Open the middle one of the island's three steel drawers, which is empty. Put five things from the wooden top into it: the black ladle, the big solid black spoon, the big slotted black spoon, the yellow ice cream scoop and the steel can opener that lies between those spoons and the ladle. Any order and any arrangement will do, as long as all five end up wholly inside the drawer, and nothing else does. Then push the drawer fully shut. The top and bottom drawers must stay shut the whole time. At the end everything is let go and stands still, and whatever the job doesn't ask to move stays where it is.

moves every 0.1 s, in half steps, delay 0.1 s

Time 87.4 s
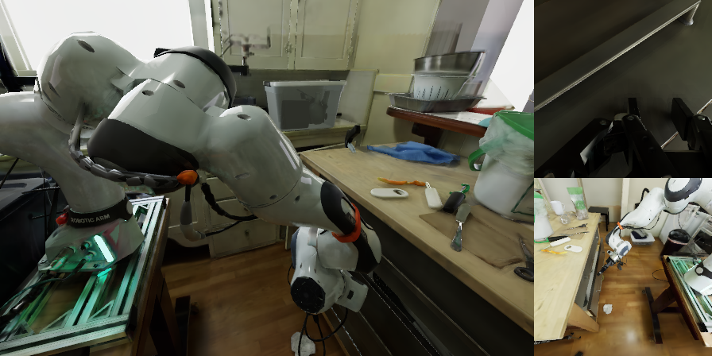C526 R567644377552554567473436572037e469515324

R544528512
R535528510
R525530509
R519528507
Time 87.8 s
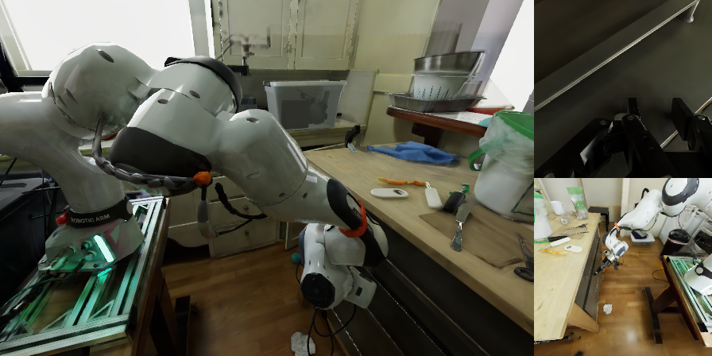C526 R574644379553553566474436572037e471518327

R517528507498498506500
R517528507498498506500
R516528509498498506500
R518526509
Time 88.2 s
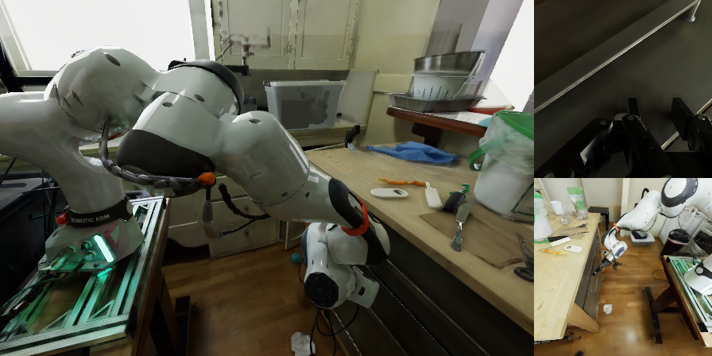C526 R576644380553553566474436572037e472519328

R514526510
R511526507
R507526506
R507526506
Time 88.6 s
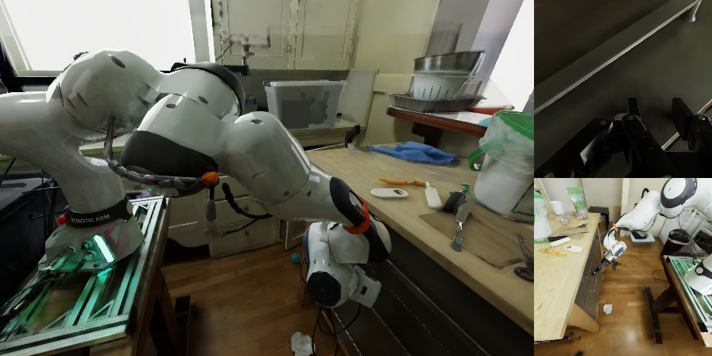C526 R577644380553553566475436572037e472520329

R507526506
R507526506
R506522508
R506518508
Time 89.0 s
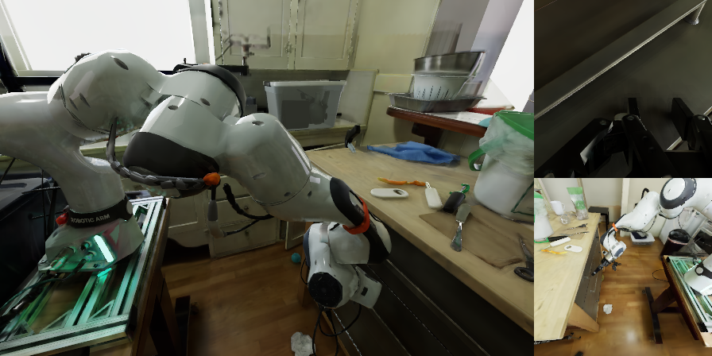C526 R577645380553554566475436573037e473520330

R506512508
R507506506
R507500506
R500500500500500500500
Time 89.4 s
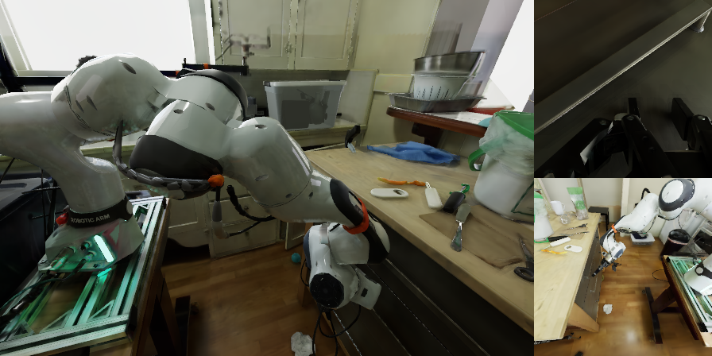C526 R577648380551555566475436573037e473522331

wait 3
R483494493
R466488489
R436474478499498502540
R405460468498498501540
R383438459496494505540
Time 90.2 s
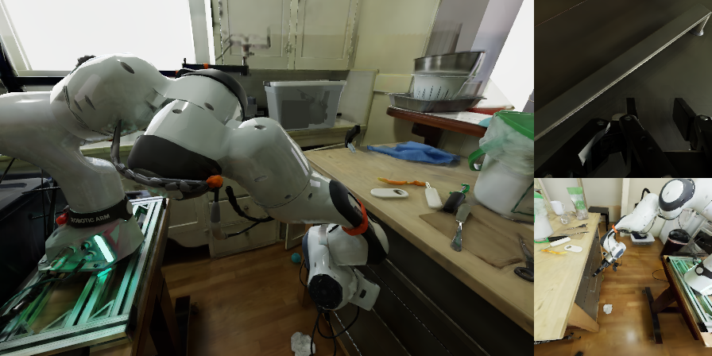C526 R574648379551556566475436573045e472520330

R367418455494492507540
R362408458492490508531
R356404465492488508522
R368414474492488508513
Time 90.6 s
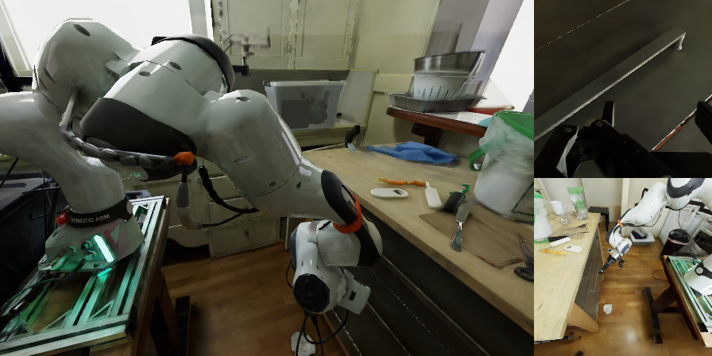C526 R562641373548558566476437574081e468509324

R379426481494488507500
R405446490496490505500
R428464499497492503500
R446476502499494502500
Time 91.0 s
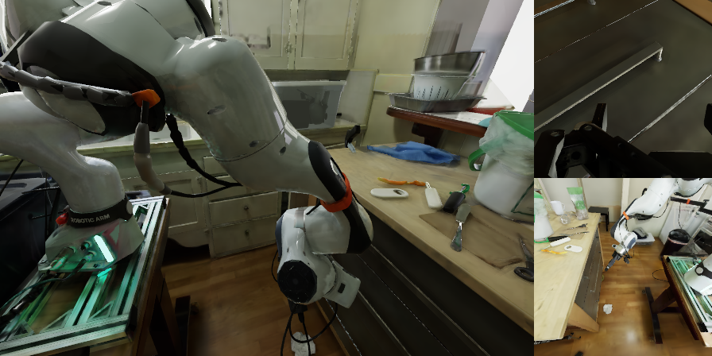C526 R552633369544562565476438575088e463497322

R456482502
R462484502
R465484501
R469484500
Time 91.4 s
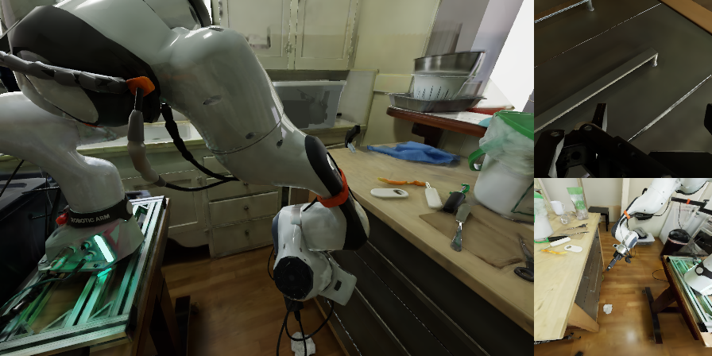C526 R549632370543562565475439575088e462494322

R475486499
R485492502
R495496505
R500500506
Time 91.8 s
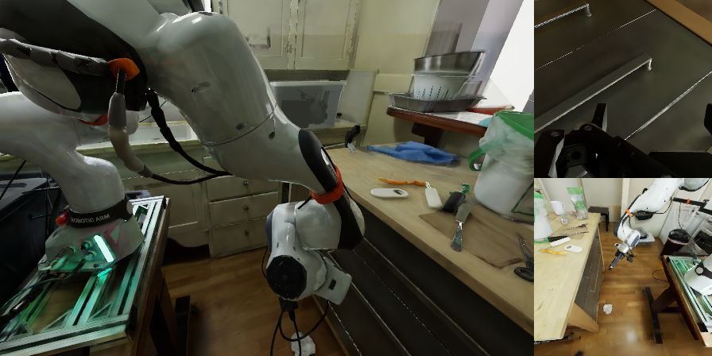C526 R545630369542562566474438574088e460491321

R505502505
R506504502
R506504500
R507504498
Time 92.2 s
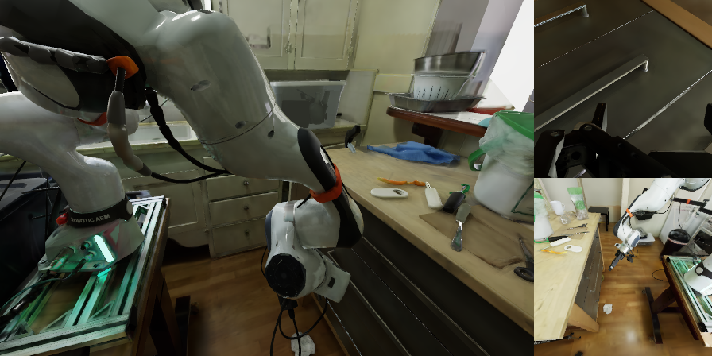C526 R545630370542562566474438574088e460491321

R507504498
R507504498
R507504498
R507504498
R504506499
R504506499
R502506501
R502506501
R500504500
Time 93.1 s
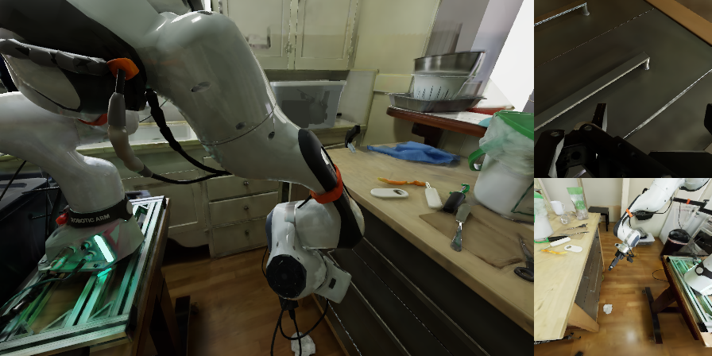C526 R546630370542562566474438574088e460491321

hold
hold
hold
hold
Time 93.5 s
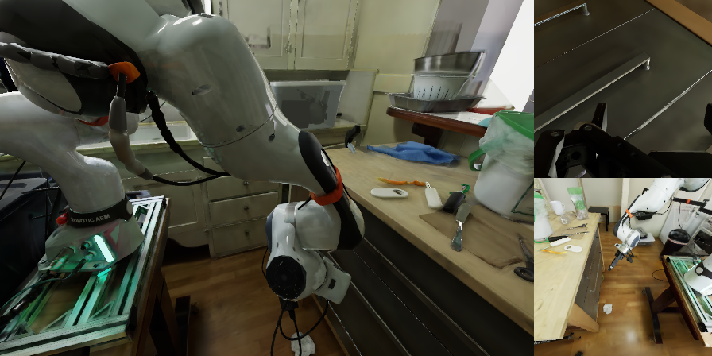C526 R546630370542562566474438574088e460492321

hold
hold
hold
hold
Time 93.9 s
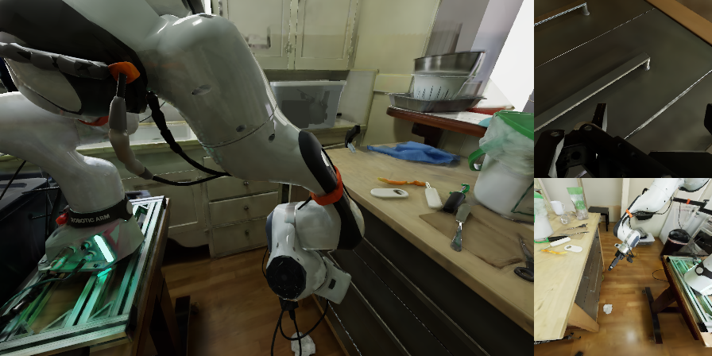C526 R546630370542562566474438574088e460492321

hold
hold
hold
hold
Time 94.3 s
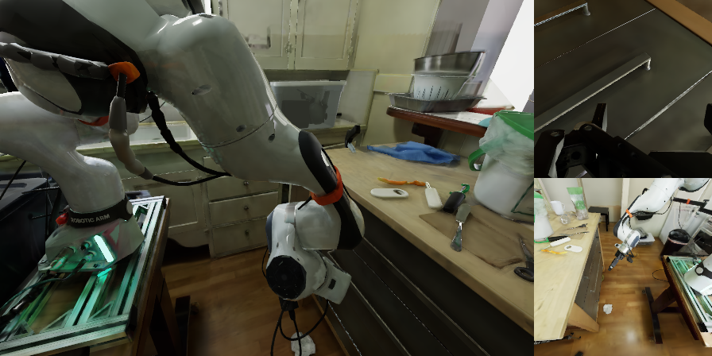C526 R546630370542562566474438574088e460492321

hold
hold
hold
hold
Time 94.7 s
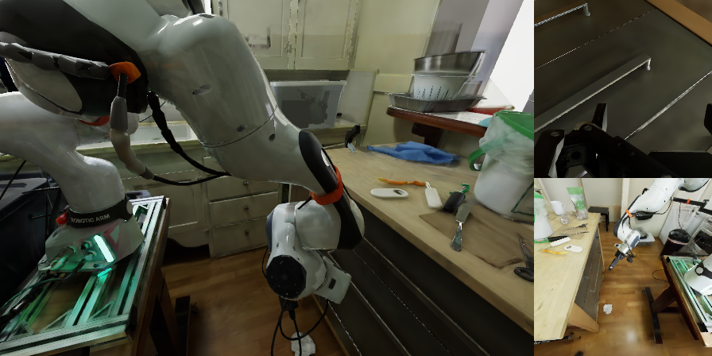C526 R546630370542562566474438574088e460492321

done
